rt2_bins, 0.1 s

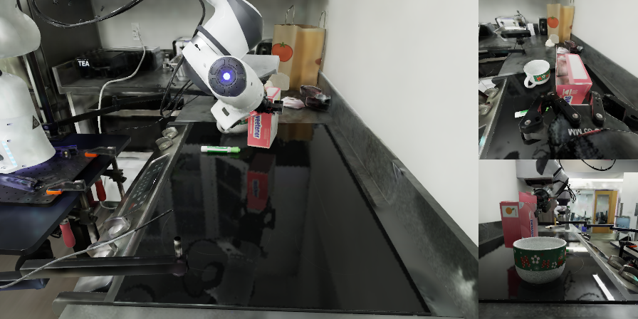R 684 65 150, 20 86 -47, 97 -23 1, 62. Camera 661 -770 445, -4 88 -48, 100 5 0

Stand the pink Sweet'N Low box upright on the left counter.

0 128 128 128 128 128 128 190
